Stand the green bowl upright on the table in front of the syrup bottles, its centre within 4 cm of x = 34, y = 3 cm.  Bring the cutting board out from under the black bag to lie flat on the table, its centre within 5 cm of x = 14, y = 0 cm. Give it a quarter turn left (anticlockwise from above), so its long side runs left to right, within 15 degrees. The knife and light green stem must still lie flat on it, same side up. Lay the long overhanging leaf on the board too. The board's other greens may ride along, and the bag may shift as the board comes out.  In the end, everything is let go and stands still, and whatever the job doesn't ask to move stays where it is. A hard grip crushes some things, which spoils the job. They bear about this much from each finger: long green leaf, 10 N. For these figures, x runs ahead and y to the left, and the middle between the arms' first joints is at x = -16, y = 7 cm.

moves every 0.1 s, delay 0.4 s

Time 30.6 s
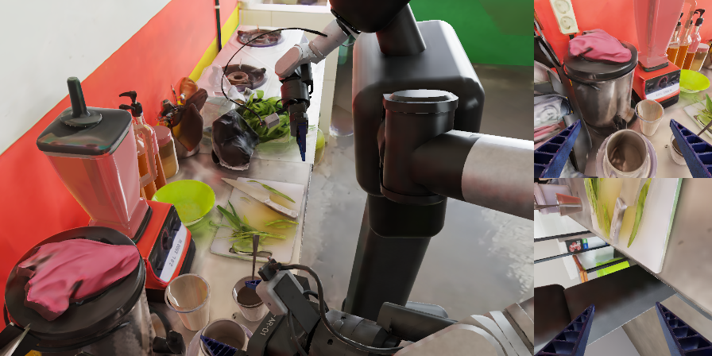C540 R526687492502551414506586551070e565604546 L484634333419528552554501584103e592575314

done
